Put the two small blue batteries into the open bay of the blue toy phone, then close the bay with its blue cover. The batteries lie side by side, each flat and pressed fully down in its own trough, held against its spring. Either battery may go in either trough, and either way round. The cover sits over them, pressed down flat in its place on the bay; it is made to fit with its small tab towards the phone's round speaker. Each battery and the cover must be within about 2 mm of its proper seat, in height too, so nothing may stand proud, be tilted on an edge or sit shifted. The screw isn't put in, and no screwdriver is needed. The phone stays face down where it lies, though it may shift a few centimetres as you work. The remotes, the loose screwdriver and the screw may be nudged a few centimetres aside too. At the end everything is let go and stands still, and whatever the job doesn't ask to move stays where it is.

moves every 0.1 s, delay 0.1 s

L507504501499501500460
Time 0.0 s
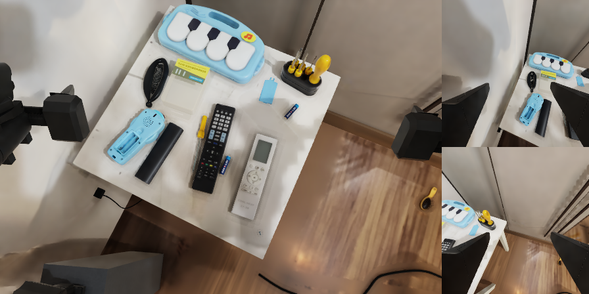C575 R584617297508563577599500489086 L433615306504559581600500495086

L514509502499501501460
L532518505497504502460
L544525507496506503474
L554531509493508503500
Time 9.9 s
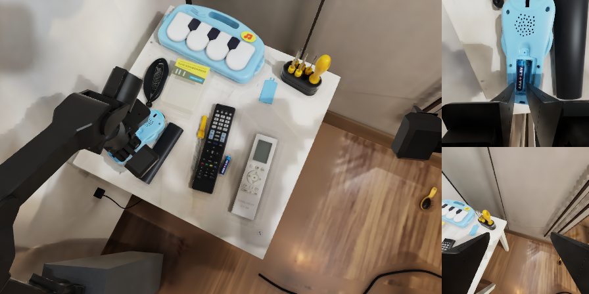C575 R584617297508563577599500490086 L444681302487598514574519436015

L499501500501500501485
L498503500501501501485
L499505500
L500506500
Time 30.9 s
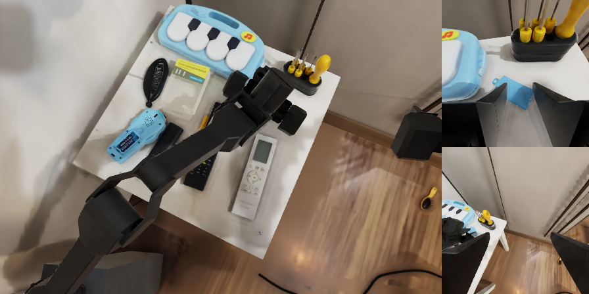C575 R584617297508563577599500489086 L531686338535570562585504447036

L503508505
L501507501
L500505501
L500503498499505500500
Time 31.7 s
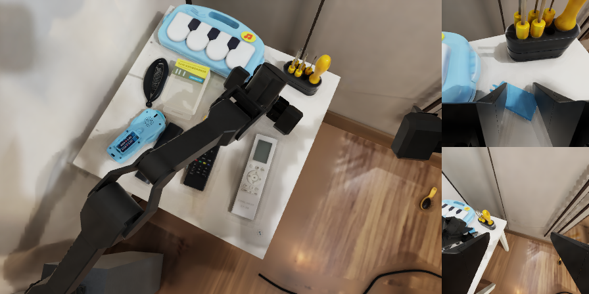C575 R584617297508563577599500489086 L530689336546572552572504431036

L487503477495529506500
L485503476496531507500
L484504475496532507500
L485503477497530507500
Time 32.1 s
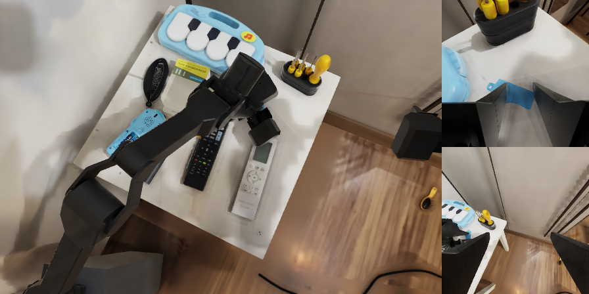C575 R584617297508563577599500489086 L525689328557578526537504407036

L486502478498528507500
L487502482499522506500
L489502484499518505500
L494502492499509503500
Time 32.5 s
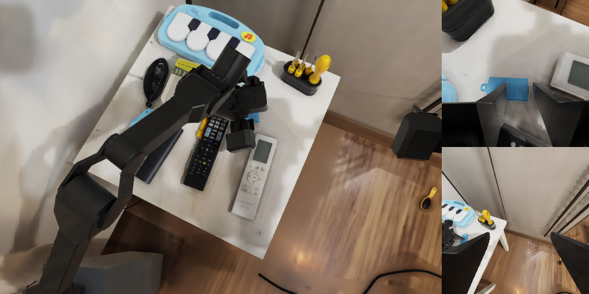C575 R584617297508563577599500489086 L519689321555583507506504400036

L499502496500503501500
hold
L500502499
hold
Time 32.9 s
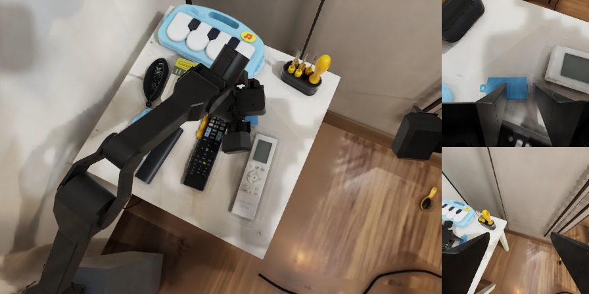C575 R584617297508563577599500489086 L519689320555583505503504400036

L500502499
L500502499
hold
L497500495
L494501489
L490502481499500502500
L487503475499500504500
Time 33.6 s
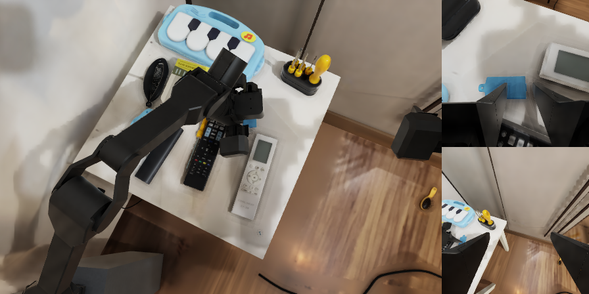C575 R584617297508563577599500489086 L517689316554584505503504400035

L487503468499500506500
L488503463500500506500
L488503462500500505500
L489502463500500505500
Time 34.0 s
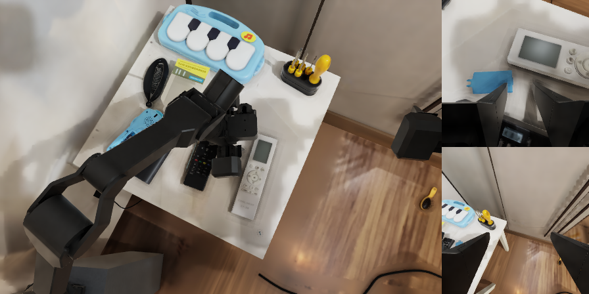C575 R584617297508563577599500489086 L512689305549587505502505400035

L491503472499500505500
L494502480499500505500
L497498490499500505500
L499495496499500506500
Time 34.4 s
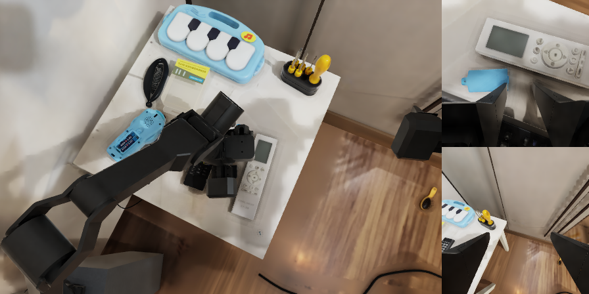C575 R584617297508563577599500489086 L509689295542590505502504400036

L500494503492483507500
L500493508486465507500
L500493509484455508500
L500494509485453509500
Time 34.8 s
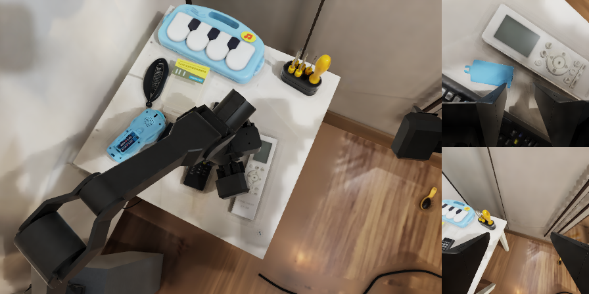C575 R584617297508563577599500489086 L508688296529596504540491409036

L500496508487452509500
L500497508489451510500
L501498509491451510500
L501498509493451510500
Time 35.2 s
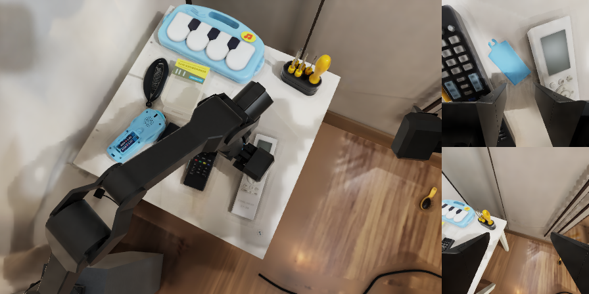C575 R584617297508563577599500489086 L508687298512599502589490456036

L501499508496458508500
L501500508497465507500
L501500506499482504500
L501499503500494501500
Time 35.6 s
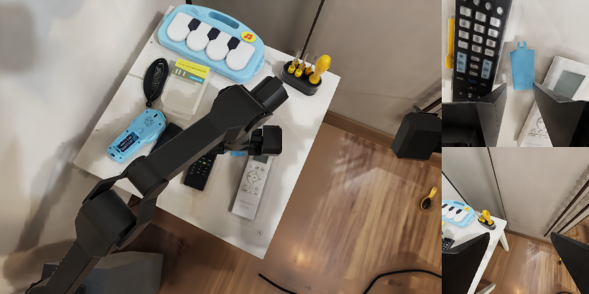C575 R584617297508563577599500489086 L508688300499600500600501503036

L501499501
L501498501
hold
L501497501
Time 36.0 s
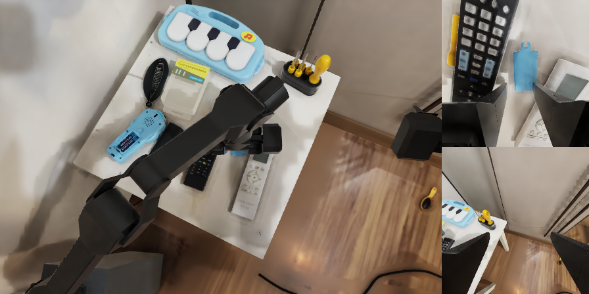C575 R584617297508563577599500489086 L508688301499600500600501501036

L501498501
hold
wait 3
L502502506505498500506
L504504512509496501506
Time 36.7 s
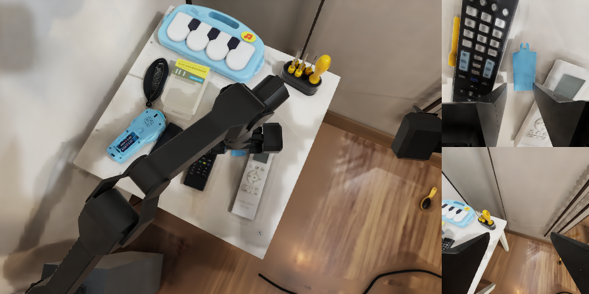C575 R584617297508563577599500489086 L508688301500600501600500502037

L504504514507497501500
L503502512
L501503507
L500503502
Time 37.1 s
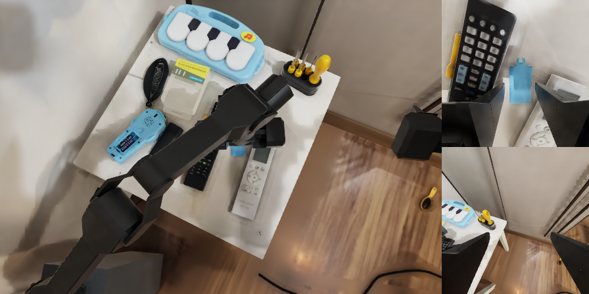C575 R584617297508563577599500489086 L510689306499600509600501505042

L501505500
L500505500
L500503500
hold
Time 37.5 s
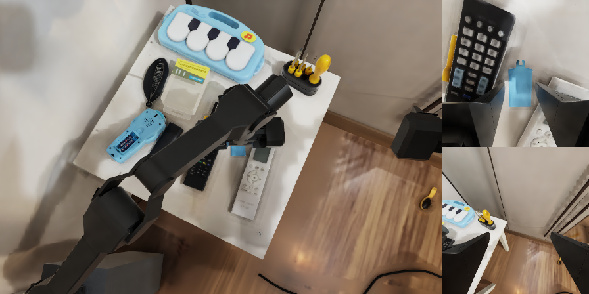C575 R584617297508563577599500489086 L510690306499600509600500505042

hold
hold
L500501500500500500482
L499502499500500500482
L499492500500500500493
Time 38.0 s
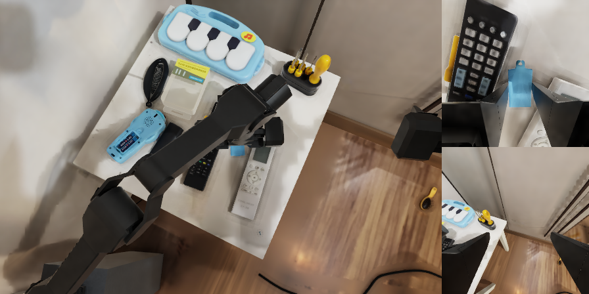C575 R584617297508563577599500489086 L509690306499600510600500505030

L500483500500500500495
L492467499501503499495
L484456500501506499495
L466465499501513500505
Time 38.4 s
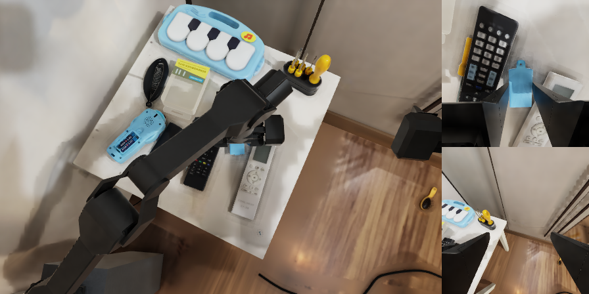C575 R584617297508563577599500489086 L508682306500600510600500502030

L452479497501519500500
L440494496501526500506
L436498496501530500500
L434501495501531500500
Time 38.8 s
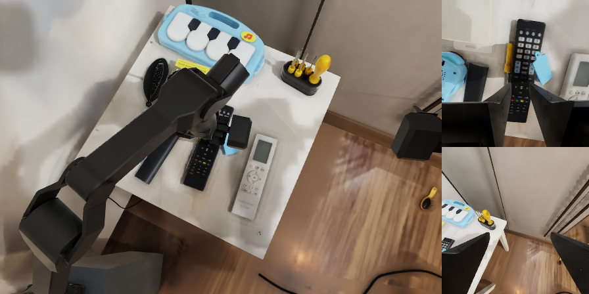C575 R584617297508563577599500489086 L488675306503600509597500474024

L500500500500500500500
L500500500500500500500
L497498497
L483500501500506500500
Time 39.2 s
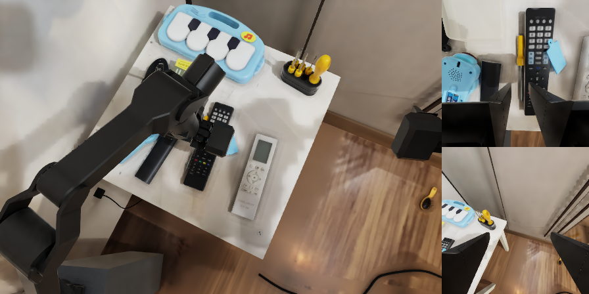C575 R584617297508563577599500489086 L477676305505600507590499457024

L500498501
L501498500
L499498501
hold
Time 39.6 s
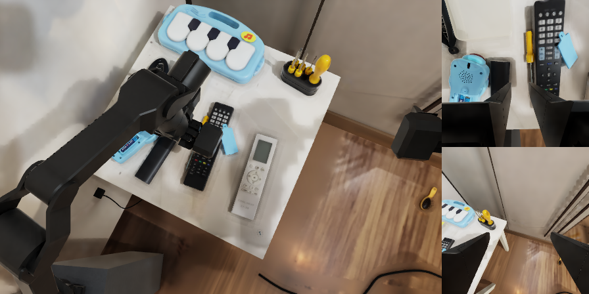C575 R584617297508563577599500489086 L478675305505600508591499459024

hold
hold
hold
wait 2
L506500502501499500476
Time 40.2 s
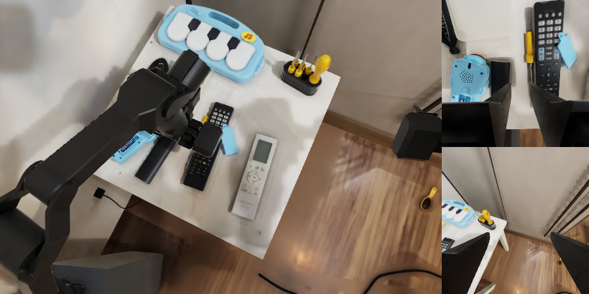C575 R584617297508563577599500489086 L478675305505600508591499459024

L513500505501497499476
L529500512502490496489
L542501517503483493500
L549502521504480491500
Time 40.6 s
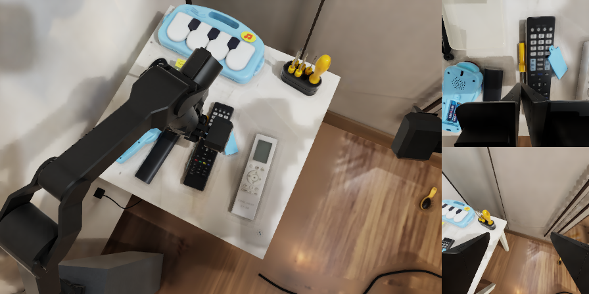C575 R584617297508563577599500489086 L488675309508599512595496470000

L550504521503481491500
L542505519502489494500
L534506515501495498500
L521516511
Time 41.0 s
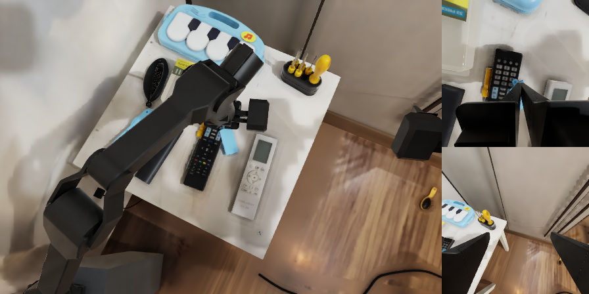C575 R584617297508563577599500489086 L506678316514598517598488486000

L513526508
L506527505
L502522503
L501514501
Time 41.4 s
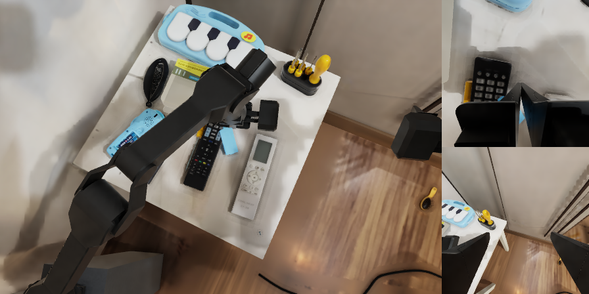C575 R584617297508563577599500489086 L509687318514598517598488487000

L500510500
L498506495
L497505491
L499503488
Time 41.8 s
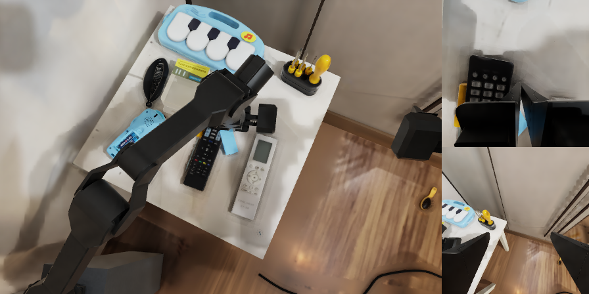C575 R584617297508563577599500489086 L509690317513598517599489487000

L502502487
L503502485
L504501484
L504501483
